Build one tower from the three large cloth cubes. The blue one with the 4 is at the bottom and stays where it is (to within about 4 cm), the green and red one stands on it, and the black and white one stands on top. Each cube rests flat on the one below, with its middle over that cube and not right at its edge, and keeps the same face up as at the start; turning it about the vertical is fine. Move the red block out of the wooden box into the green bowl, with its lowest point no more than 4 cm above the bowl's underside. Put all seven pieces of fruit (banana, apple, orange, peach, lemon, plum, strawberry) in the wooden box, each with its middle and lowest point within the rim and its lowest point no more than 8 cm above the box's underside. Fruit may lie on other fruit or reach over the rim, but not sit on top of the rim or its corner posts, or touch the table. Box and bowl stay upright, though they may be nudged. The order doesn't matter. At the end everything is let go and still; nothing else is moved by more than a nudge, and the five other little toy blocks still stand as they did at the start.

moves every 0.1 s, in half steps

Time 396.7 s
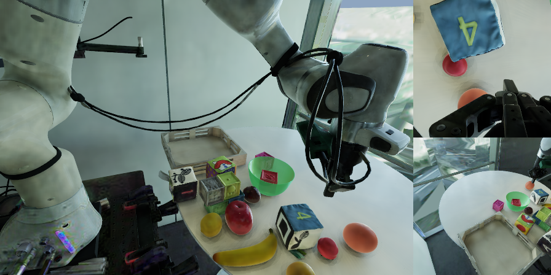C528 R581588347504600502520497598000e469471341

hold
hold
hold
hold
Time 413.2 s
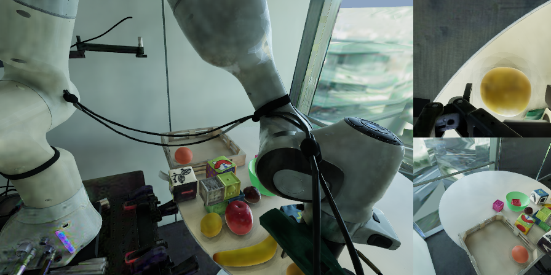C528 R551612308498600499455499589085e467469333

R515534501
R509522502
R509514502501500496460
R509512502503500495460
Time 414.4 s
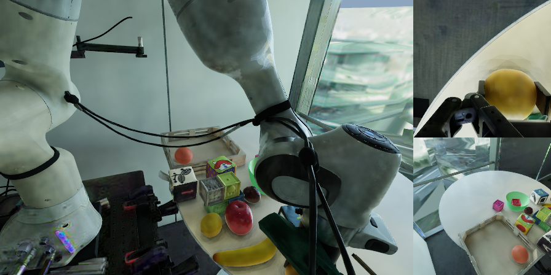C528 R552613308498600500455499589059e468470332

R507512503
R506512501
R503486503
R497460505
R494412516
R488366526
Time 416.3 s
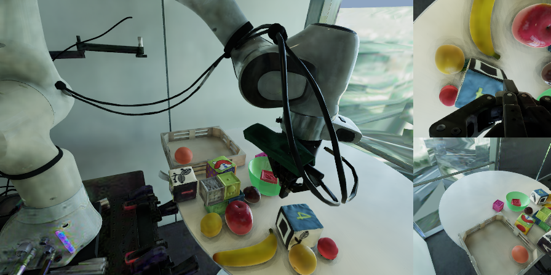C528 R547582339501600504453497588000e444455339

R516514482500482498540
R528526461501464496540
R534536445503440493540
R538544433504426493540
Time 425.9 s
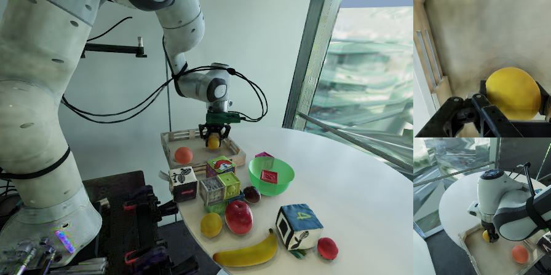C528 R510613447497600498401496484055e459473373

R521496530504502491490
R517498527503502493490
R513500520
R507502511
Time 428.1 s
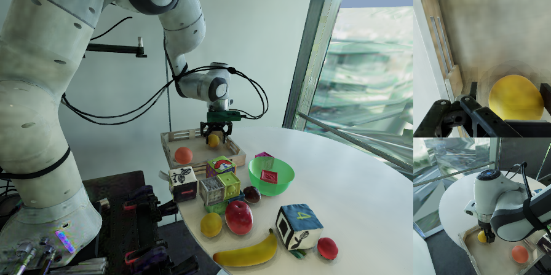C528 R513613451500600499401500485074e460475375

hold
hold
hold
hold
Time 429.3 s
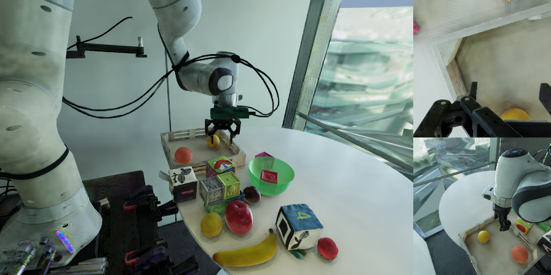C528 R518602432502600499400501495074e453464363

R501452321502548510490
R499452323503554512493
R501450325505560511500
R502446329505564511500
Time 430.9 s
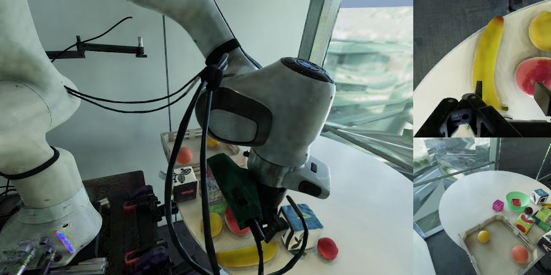C528 R526595324496599513471487595064e439454335

R530588452507522503500
R530556480504510501500
R532530496
R532512503
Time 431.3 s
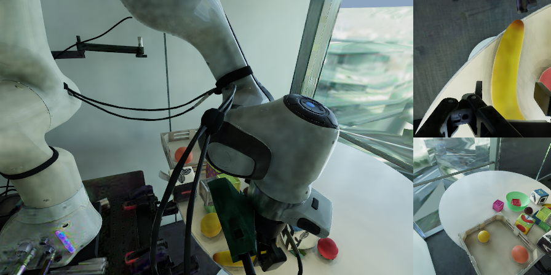C528 R527603319495599513478486596064e447457333

R530506505
R528504506
R524506507
R520506506
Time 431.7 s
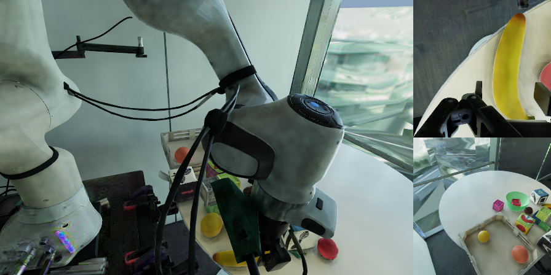C528 R529603319497599514478486596064e448457333

R514508505
R508506506
R503504505
R499500504
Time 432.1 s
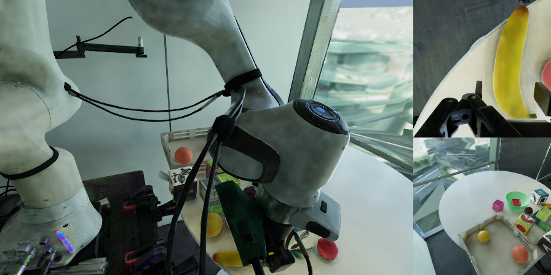C528 R531604320497599515477485596064e450458333

R497496503
R496496501
R496496501
R496496501
R496496501
R496496501
R496496501
R496496501
R497518507
R497540515502498500500
R496558517
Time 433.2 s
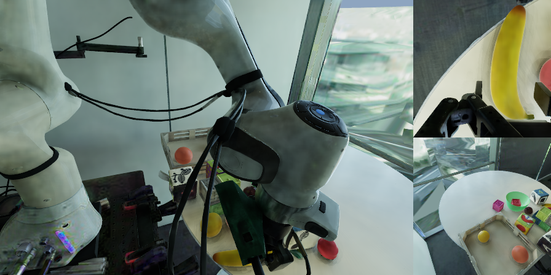C528 R530606321496599516477483596064e451459333

R495572514
R497572505
R500566500
R496544493
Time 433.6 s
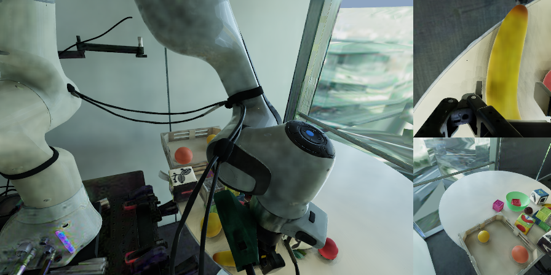C528 R529614324495598517476482596064e456462333

R491526488
R495514487497500497460
R497510486497500497460
R497508488497500497460
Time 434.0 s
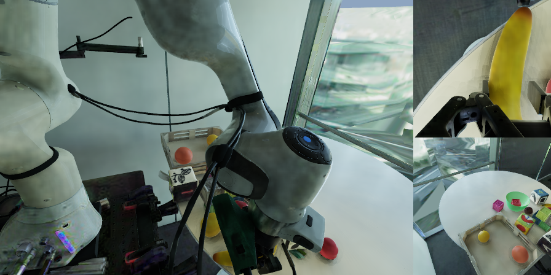C528 R528615323494598517476482595046e458462333

R498508490497500497460
R498508490497500497460
R498510490497500497465
R498510490497502497466
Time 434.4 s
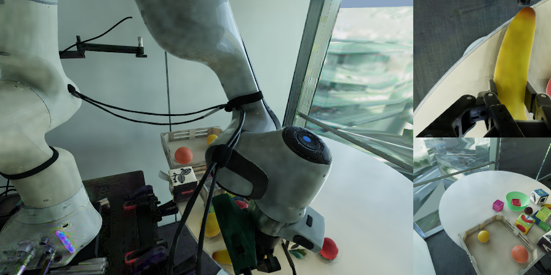C528 R528615323495598517476482595034e457462333

R498510490497500497466
R498510490497500497466
R498510490
R498510490
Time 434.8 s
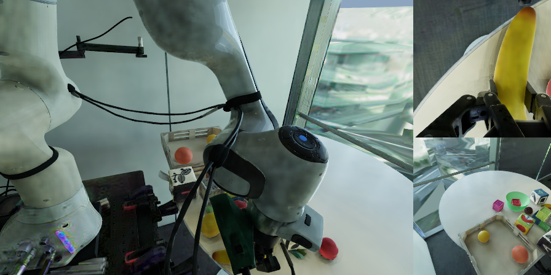C528 R528615323496599516476483596034e457462333

R498510490
R498510490
R493482489
R489456488
R485406499
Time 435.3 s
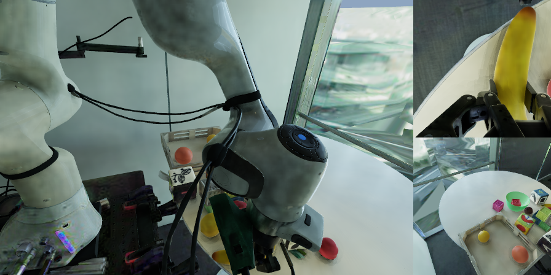C528 R528614322497599516476484596034e455461333

R483360514
R473338558499502502490
R464332597
R450358637499506504490
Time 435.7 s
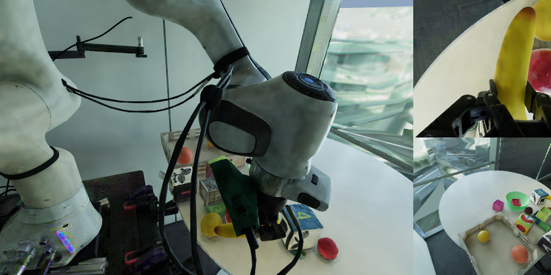C528 R529596327498599517476483596034e442455334

R441384658497506505490
R435412668495508505490
R433430668495508503490
R435442666495508503490
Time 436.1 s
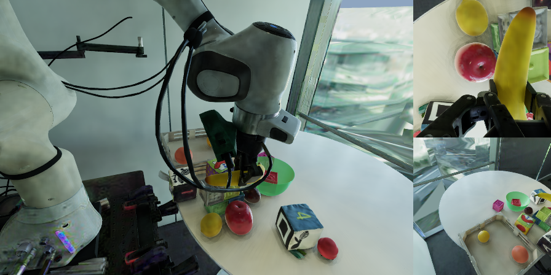C528 R522581356498598518478482596034e424450339

R437446665495510503490
R437452667495510505490
R440456671497510505490
R440462673499512504490
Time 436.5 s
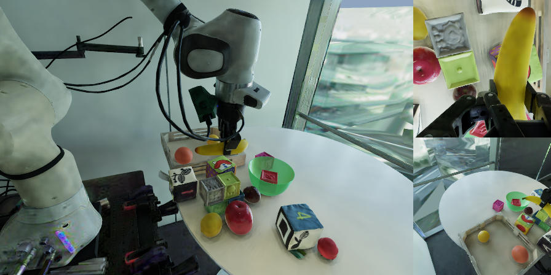C528 R515576379499599516480484597034e417449342

R445466675499512504490
R449480681499512504490
R454496686501512504490
R466542675501512504490
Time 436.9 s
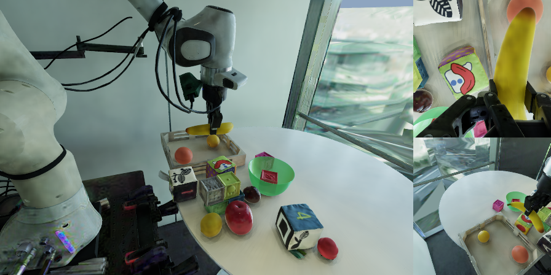C528 R505573408500599516483484597034e417450346

R477586664501512504490
R491632634499510506490
R499660609497508507490
R507660581497506507490
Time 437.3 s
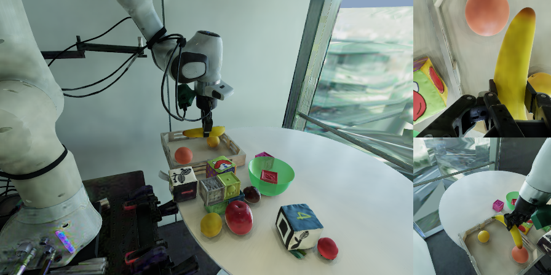C528 R501589426500599517486484598034e431453353

R509648564499506504490
R512618549499504502490
R513590538
R512566524
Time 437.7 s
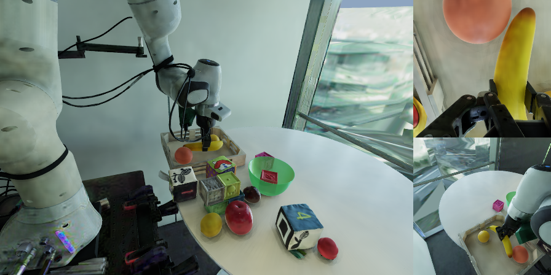C528 R500607431498599517488483598034e447460361

R511550512
R510532508
R508518506
R508508508
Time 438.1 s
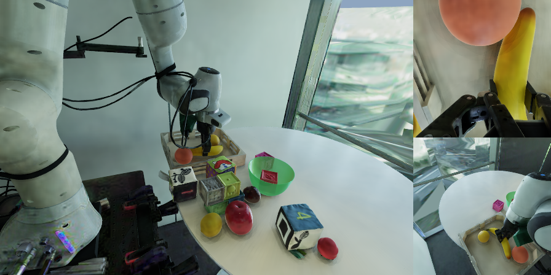C528 R501612431498598517488483598034e451463363

R509502510
R507502511
R507502511
R504504509
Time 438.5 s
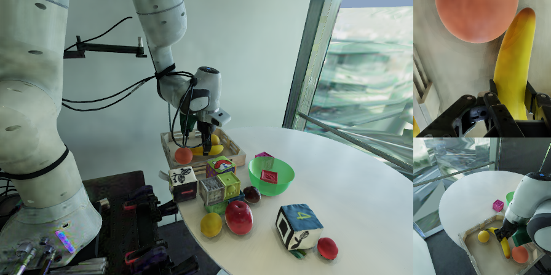C528 R501612432499599517488483598034e451463363

R503504505
hold
hold
hold
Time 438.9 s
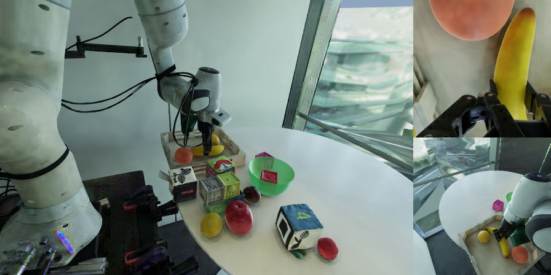C528 R502612433499599516489484598034e451464364

R497498497
R495498497
R498498499
R498498499
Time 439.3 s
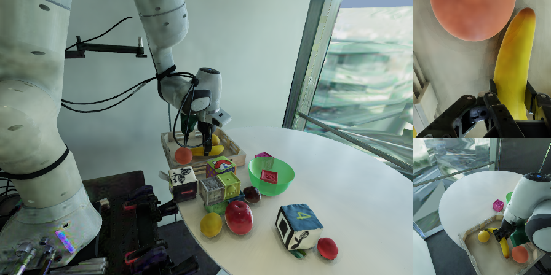C528 R502613433499599516489484598034e452464364

hold
hold
hold
R498496500500500500519
R498496500500500500519
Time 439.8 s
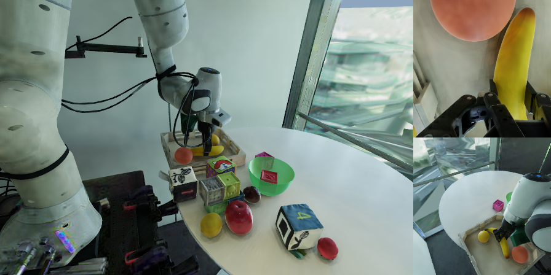C528 R502613433498599516489484598038e452464364

R498496500500500500519
R498496500500500500511
R498498499
hold
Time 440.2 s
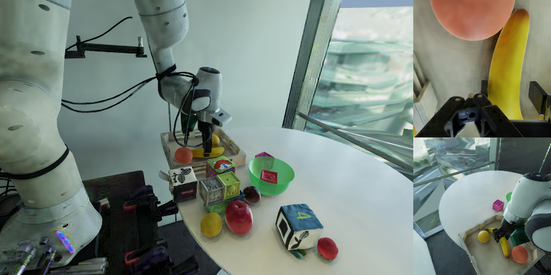C528 R502612433498599516489484598053e451463364

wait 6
R498476490
R495450481
R507410461500502502500
R520376444
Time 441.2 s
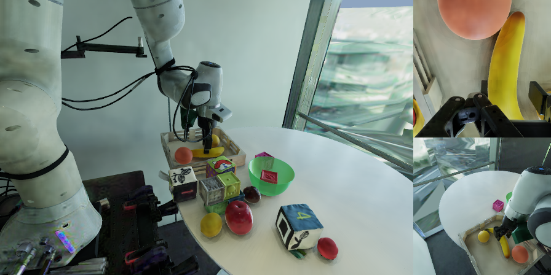C528 R502606431498599515489485598053e447460361

R547372413499504504500
R566380390499504504500
R585414373497506507516
R600444367498506509516
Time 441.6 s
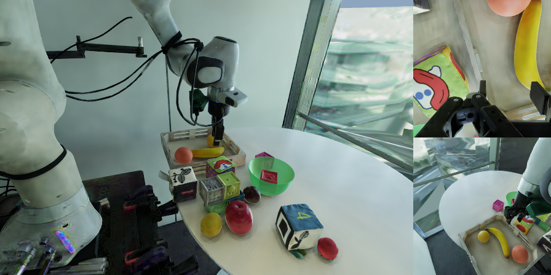C528 R510590418497599512493488599056e436454353

R611470369499508513512
R620484373499508515500
R627490375499508515500
R634494380499506515500
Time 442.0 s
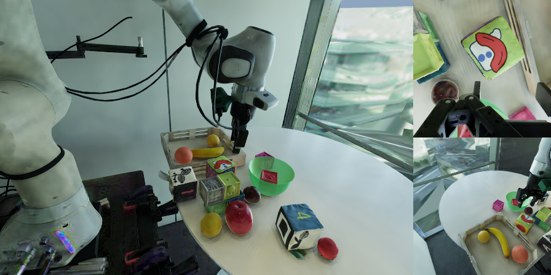C528 R527583393491599510501490600068e439454348

R638498379497506515500
R642500380495506515500
R644502377496506517500
R645504377496506517500
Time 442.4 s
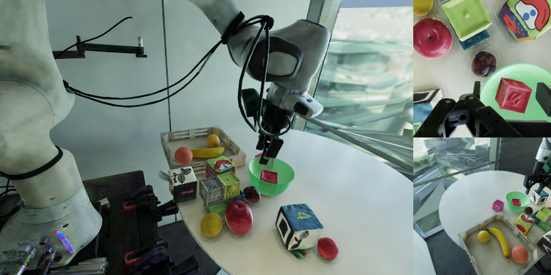C528 R544579374485599508508493599068e450458344

R647508375498506517500
R648510372497506515500
R645522365497504515500
R643534357497504515500
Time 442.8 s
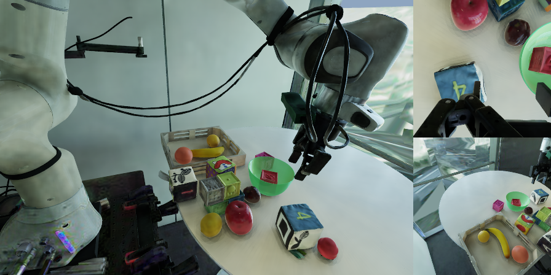C528 R561577353478597507515497599068e464467340

R631570360497502515500
R622602364499502513500
R604632385499500513500
R587648401498500511500
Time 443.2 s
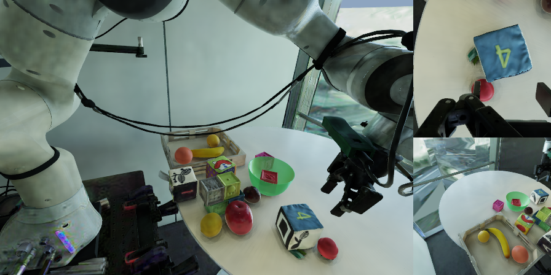C528 R574587334472596506519499598068e478482335

R564632431500498508500
R547610454499496504500
R533570476500494502500
R525538486500494500500
